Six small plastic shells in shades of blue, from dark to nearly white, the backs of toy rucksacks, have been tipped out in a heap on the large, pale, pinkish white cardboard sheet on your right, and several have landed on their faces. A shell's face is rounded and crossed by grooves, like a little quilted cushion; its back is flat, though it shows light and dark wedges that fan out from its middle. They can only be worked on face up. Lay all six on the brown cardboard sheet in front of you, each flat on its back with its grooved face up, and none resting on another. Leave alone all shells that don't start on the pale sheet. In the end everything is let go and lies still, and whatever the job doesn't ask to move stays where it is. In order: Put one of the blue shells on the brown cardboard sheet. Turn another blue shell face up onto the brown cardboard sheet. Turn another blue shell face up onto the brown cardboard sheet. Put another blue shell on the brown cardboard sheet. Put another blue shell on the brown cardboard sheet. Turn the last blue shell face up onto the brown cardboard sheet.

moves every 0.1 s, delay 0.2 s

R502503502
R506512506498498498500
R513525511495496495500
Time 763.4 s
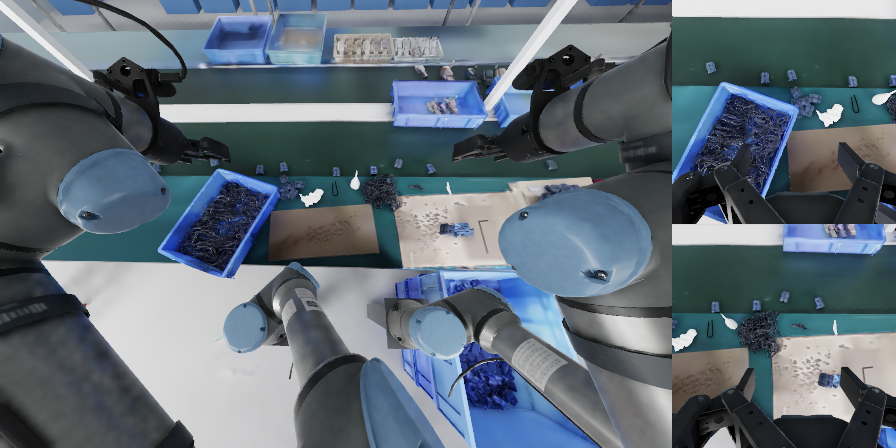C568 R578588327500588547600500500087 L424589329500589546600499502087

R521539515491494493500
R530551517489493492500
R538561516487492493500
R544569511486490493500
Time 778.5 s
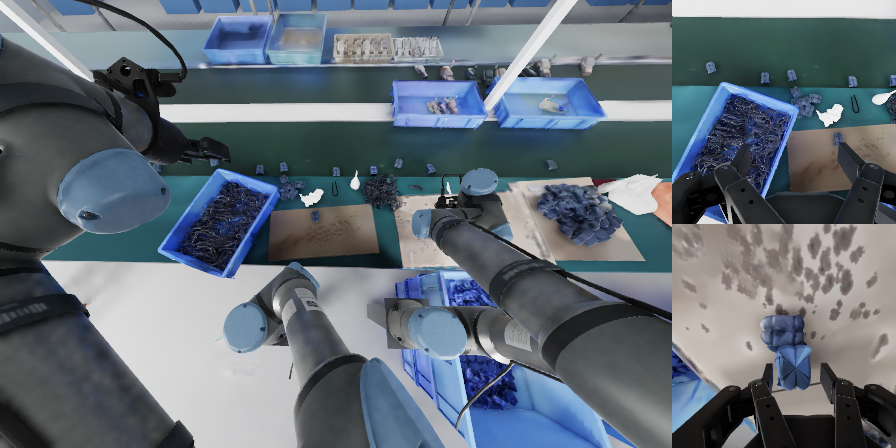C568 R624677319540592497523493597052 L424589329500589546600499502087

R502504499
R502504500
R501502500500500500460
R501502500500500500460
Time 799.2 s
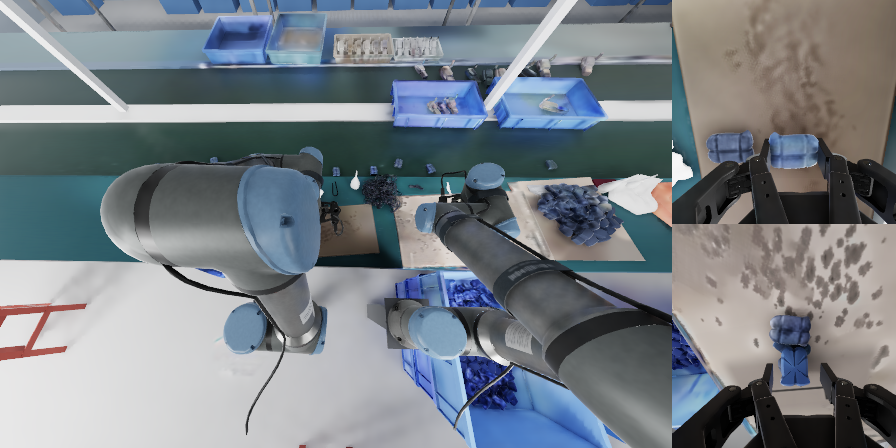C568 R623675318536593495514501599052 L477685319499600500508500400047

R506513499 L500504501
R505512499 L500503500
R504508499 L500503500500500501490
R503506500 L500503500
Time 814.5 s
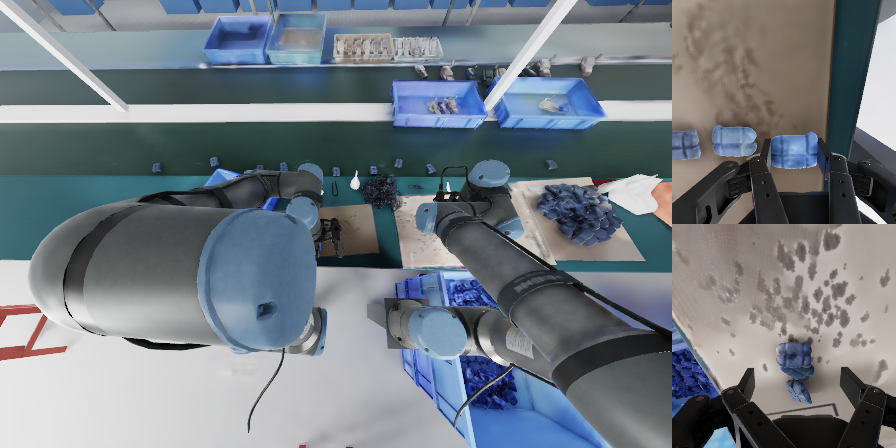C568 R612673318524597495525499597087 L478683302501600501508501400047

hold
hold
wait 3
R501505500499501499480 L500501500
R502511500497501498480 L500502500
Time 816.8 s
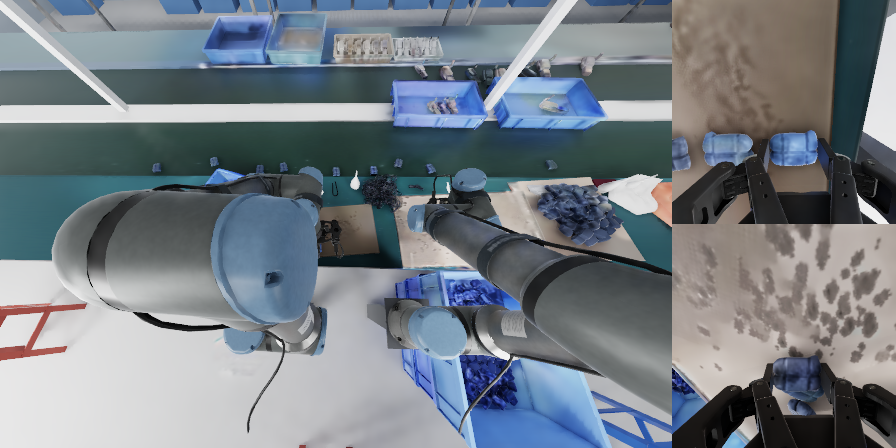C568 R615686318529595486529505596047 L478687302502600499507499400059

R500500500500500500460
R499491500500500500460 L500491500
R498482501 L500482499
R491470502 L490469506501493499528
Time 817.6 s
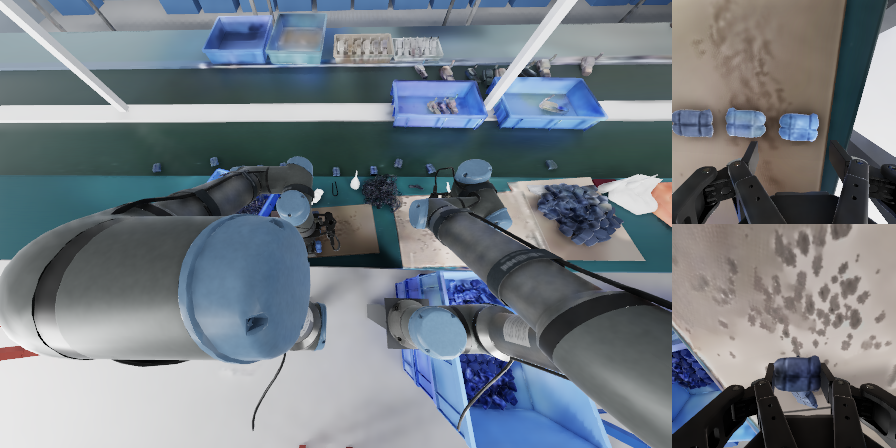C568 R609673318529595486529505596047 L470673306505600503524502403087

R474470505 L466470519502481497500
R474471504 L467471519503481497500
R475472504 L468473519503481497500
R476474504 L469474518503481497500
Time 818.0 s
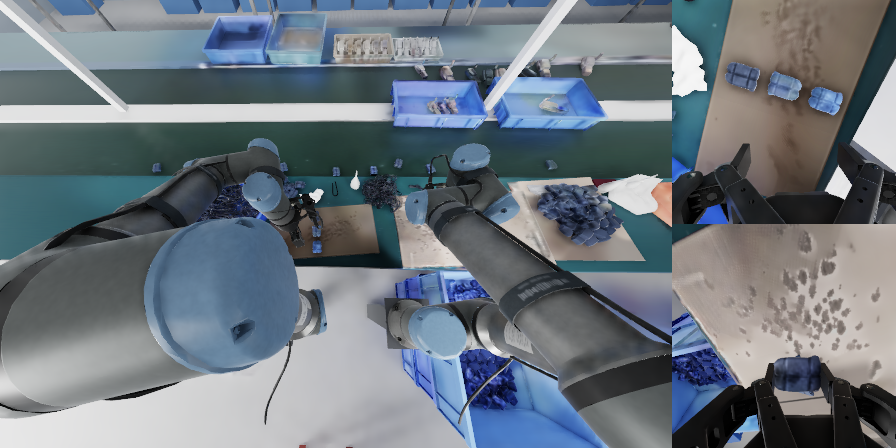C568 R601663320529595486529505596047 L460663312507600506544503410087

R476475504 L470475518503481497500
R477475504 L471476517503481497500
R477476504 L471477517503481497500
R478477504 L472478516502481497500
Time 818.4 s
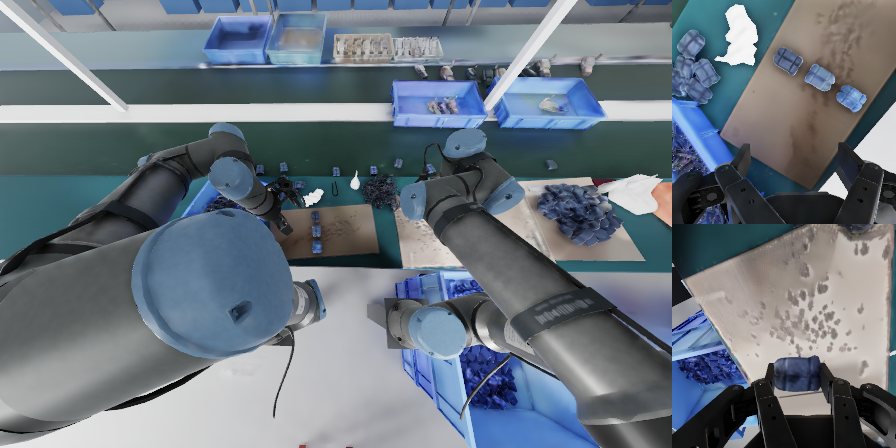C568 R593654321529595486529505596047 L448654319509599512565503424087

R479478503 L473478515503481497500
R480479503 L474479514503481497500
R480480503 L475480514503481497500
R481481503 L476481514502481497500
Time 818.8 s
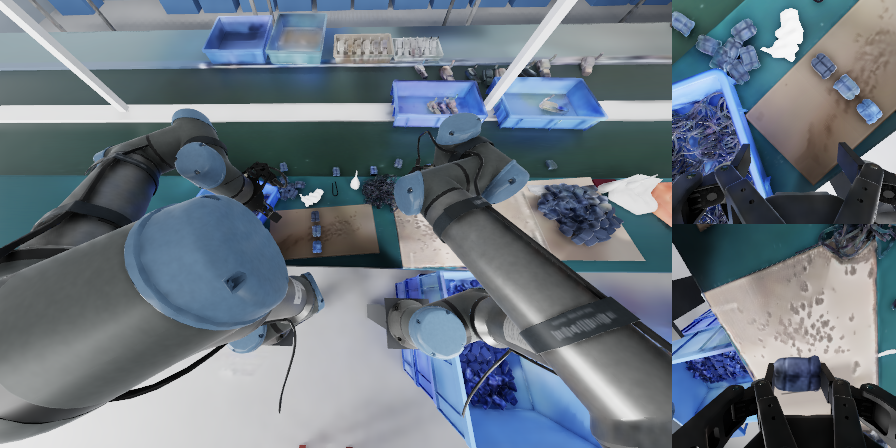C568 R585645322529595486529505596047 L438646324509598517581503442087

R482481502 L477482514502481497500
R483483502 L478484512502481497500
R483483502 L479485512503481497500
R489490502 L487491507502488498500
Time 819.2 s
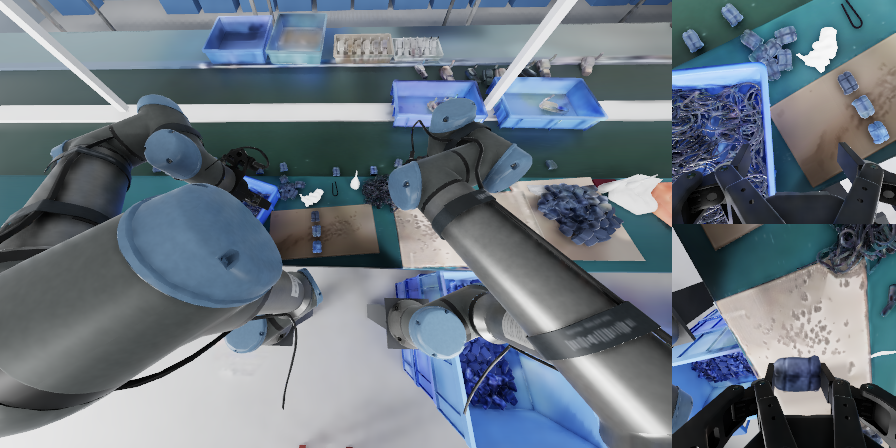C568 R579639323529595486529505596047 L430640329508597522593501463087

R495495501 L494496504501495500500
hold
hold
hold
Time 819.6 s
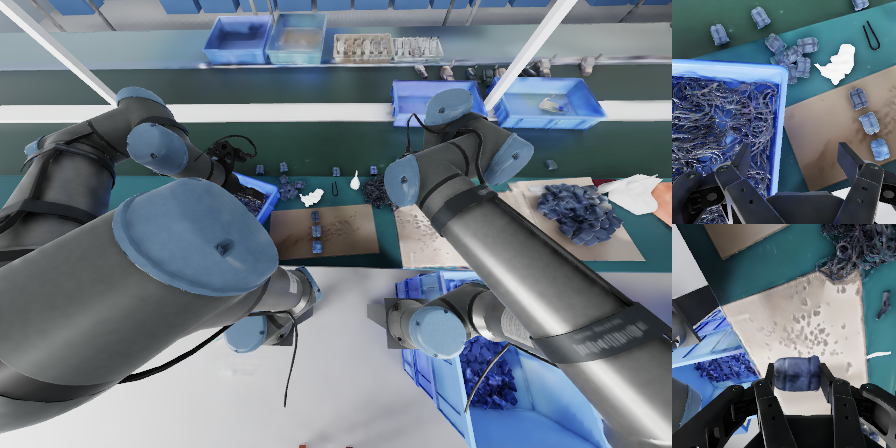C568 R576636324529595486529505596047 L427637331507597524596500472087

hold
R496502502
R484509509501498503490
R467519519502496505490
R449529527503494508490
R434537530504493510490
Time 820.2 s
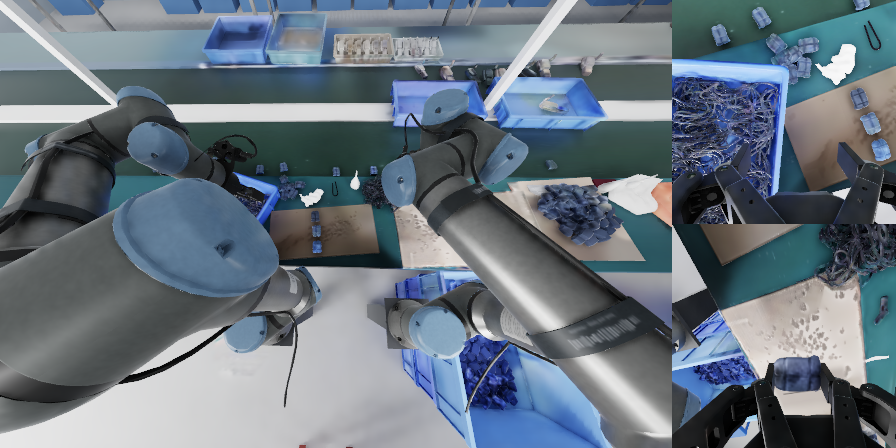C568 R571639327526596488527504596047 L427637331507597524596500473087

R422542529504492512490
R414546525503490513490
R409547520503489514490
R408547512502489515490
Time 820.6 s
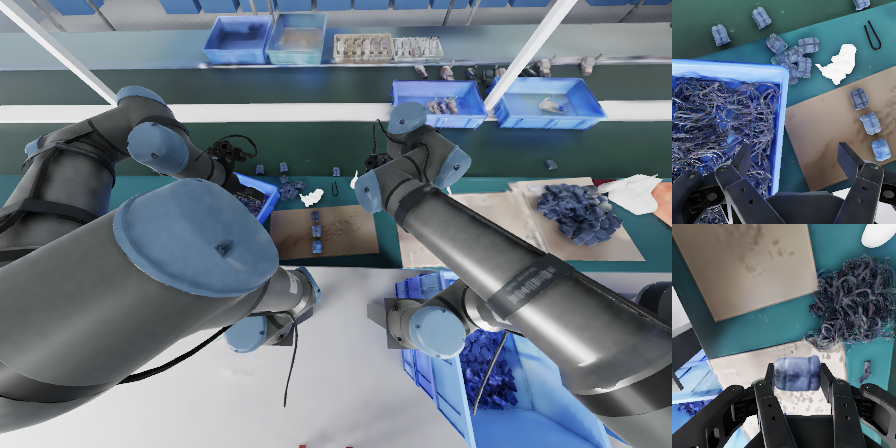C568 R543654338513599495517503599047 L426637331507597524596500473087

R411544504502489515490
R417541497501489513490
R427536492501490512490
R439530489500491510490
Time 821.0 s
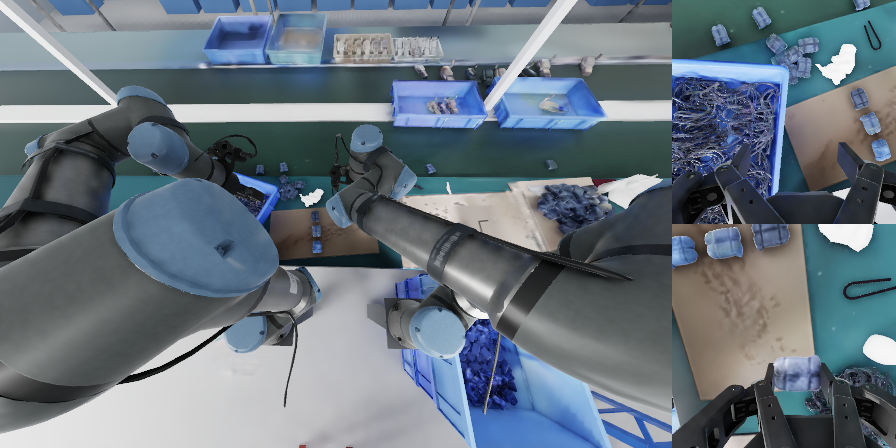C568 R510670341494600499502501600047 L426637331507597524596500473087

R455522489500493508490
R472514492500496505490
R489506496
R498502499
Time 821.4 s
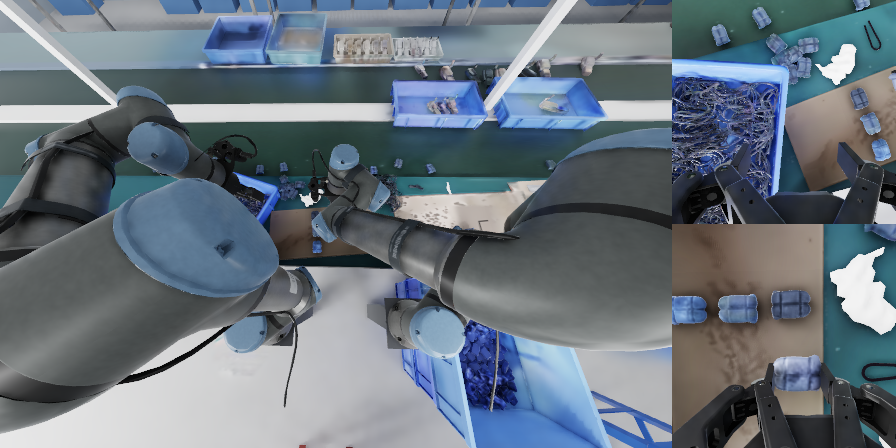C568 R492679337484599498493501600047 L426637331507597524596500473087

hold
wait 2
R500506500
R500511500
R500514500
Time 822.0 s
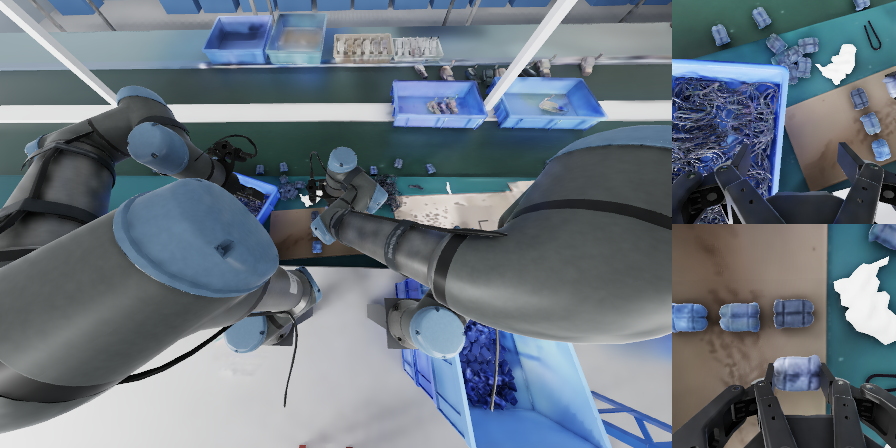C568 R491680337483599498493501600047 L426637331506597524596500473087

R500512500
R500511500
R500510500
R500509500
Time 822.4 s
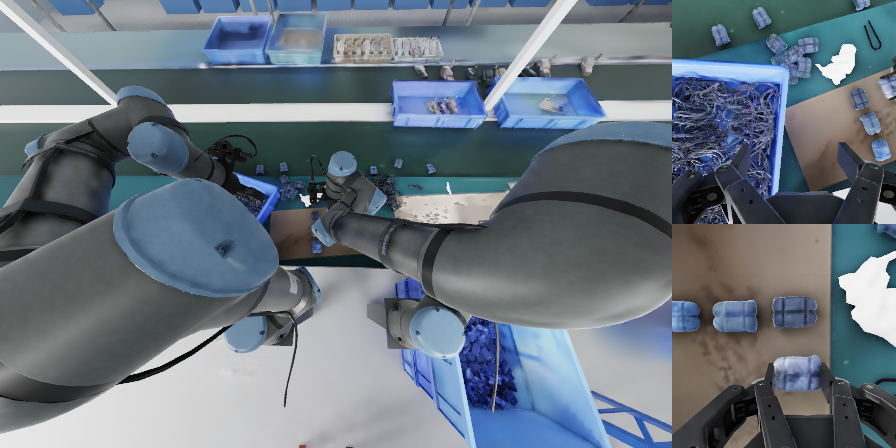C568 R491684337483599498493501600047 L426637331506597524596500473087

R500508500
R500506500
R500504500
R500502500500500500514
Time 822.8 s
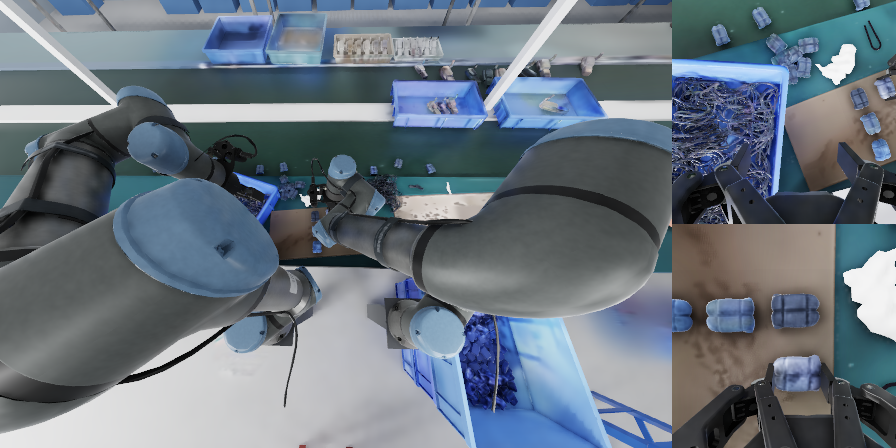C568 R491687337483599498493501600047 L426637331506597524596500473087

R500501500500500500512
R500501500500500500512
R500501500500500500508
R500491500
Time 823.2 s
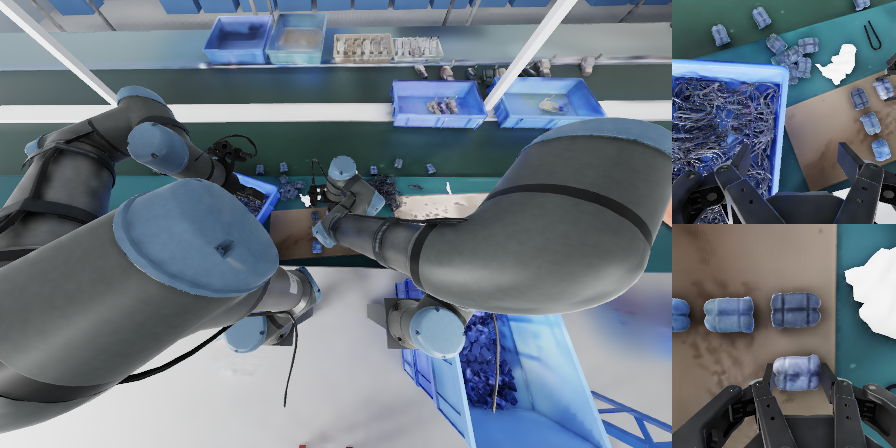C568 R491688337483599498493501600060 L426637331506597524596500473087

R500482500
R505468500500500500528
R510462499500500500529
R516462498501500500528
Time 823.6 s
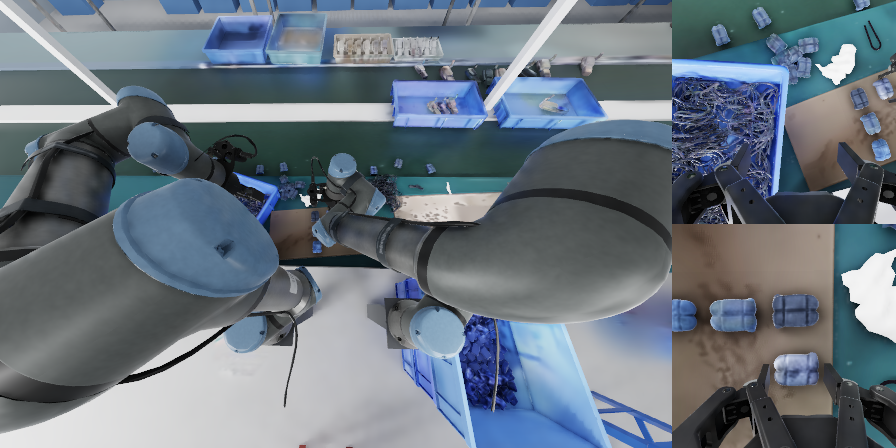C568 R492682337484599497493501600059 L426637331506597524596500473087

R519467497501500500515
R520474498
R519477498
R511486499
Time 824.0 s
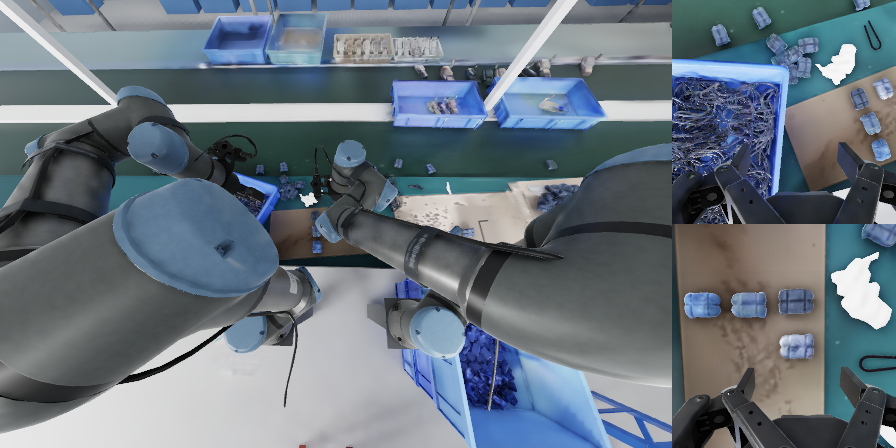C568 R498670336484599498493501600087 L426637331506597524596500473087

R504493499
hold
hold
hold
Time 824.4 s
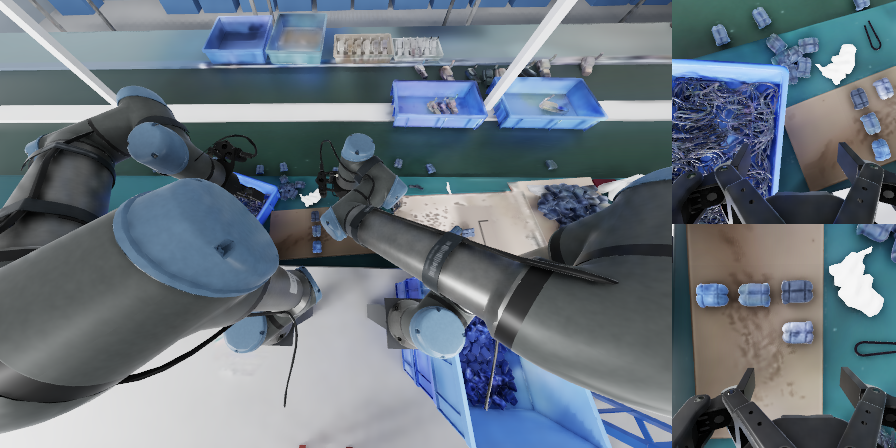C568 R501667336484599498493500600087 L426637331506597524596500473087

R506500503
R522501509500504499500
R546503518500509498500
R571505523500514497500
R592507524500517497500
R610508519500520496500
R621508510500523495500
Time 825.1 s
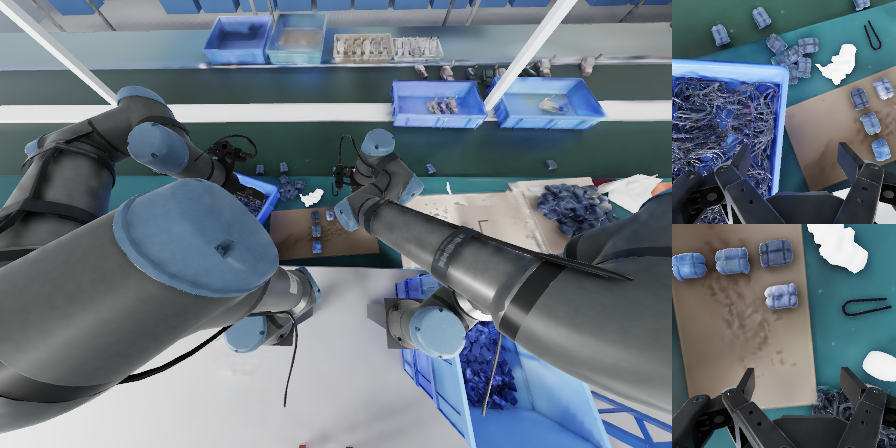C568 R524668343486599501508501600087 L426637331506597524596500473087

R629508498500525495500
R629508484499525495500
R626509471498524496500
R616508460498523496500
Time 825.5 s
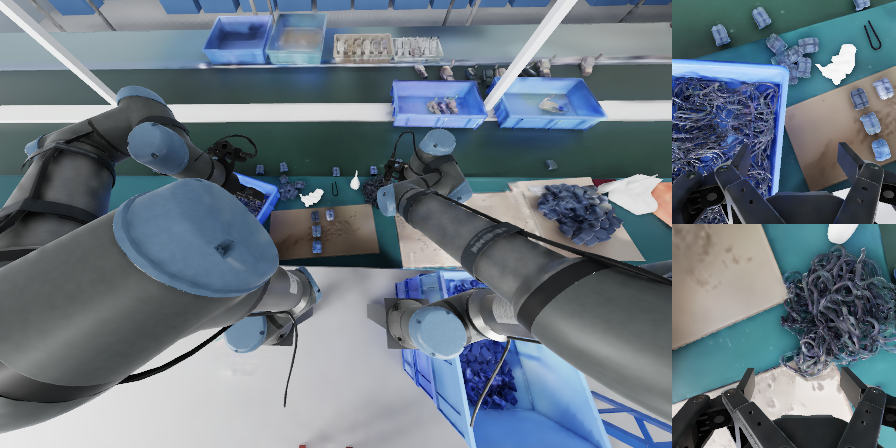C568 R570671344493600503538499593087 L426637331506597524596500473087

R603508453498522496500
R587506451498520497500
R569505454497516498500
R550504462498512499500
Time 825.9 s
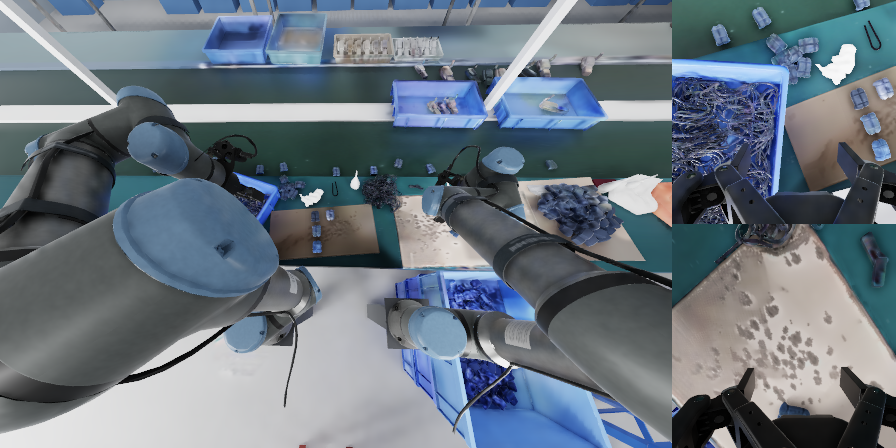C568 R609674328498600502562499578087 L426637331506597524596500473087

R529502475499507499500
R513501489500504499500
R503500497
hold
